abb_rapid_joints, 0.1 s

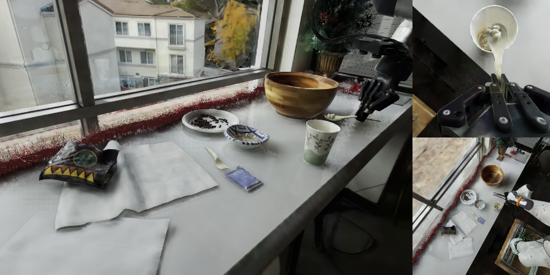R joints -31 2 -19 -142 29 140 65, 332 -330 152, 22 20 -96, 67 -74 0, 10. Camera 166 404 384, 65 -62 -45, -68 -73 3
MoveAbsJ [-31.5,2.1,-19.1,-141.8,28.7,140.3,65.2], vmax, fine, tool0;
g_MoveTo 10.4;

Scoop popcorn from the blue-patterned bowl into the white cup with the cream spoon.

MoveAbsJ [-28.4,-0.3,-16.8,-144.1,12.6,144.9,83.2], vmax, fine, tool0;
g_MoveTo 0.0;
